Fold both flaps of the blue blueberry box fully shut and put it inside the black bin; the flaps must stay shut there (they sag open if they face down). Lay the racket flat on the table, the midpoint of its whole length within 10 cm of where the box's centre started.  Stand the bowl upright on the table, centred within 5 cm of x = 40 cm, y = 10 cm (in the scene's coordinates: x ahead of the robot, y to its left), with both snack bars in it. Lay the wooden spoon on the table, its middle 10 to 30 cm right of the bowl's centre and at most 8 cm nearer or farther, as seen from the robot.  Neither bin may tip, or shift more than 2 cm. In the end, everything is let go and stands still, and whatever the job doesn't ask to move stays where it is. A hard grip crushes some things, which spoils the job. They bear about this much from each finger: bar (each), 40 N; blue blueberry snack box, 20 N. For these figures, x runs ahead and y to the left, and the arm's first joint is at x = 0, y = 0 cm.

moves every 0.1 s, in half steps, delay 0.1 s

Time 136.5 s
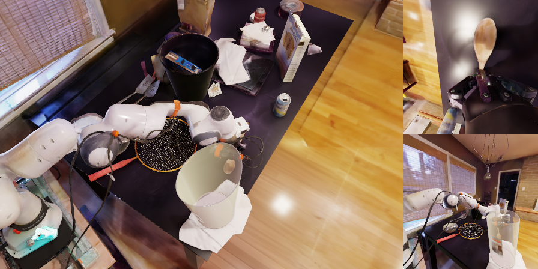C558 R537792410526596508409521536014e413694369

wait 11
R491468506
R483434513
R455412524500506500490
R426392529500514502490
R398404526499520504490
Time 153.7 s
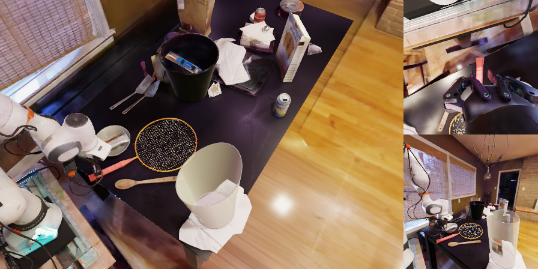C558 R384779379488599494452500587044e349618335

R506546513
R505544515
R505536515
R506534513
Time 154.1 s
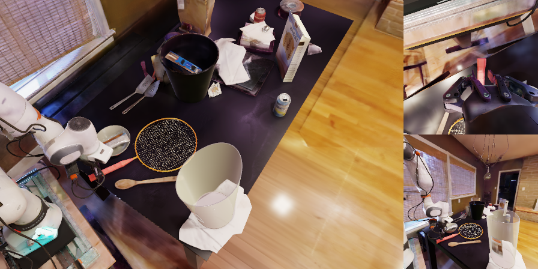C558 R384785379487599493452500587044e355620343

R506532513
R506532513
R506534513
R504536511
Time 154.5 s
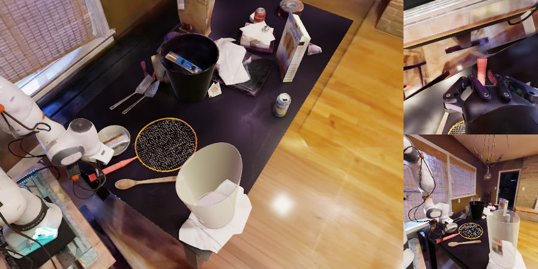C558 R384787379487599493452500587044e358621346

R504530511
R506524509
R506518509500500498460
R508516510500500498460
